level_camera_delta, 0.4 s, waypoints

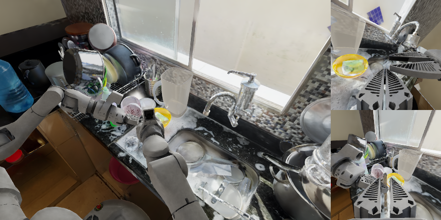R -79 591 544, -17 47 87, 98 0 20, 33. L -82 644 547, 91 42 -3, 18 -46 -87, 2. Camera 930, 0 71 71, 100 0 0

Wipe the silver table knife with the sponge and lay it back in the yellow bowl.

R538516522488490493524 L432495515516501504498
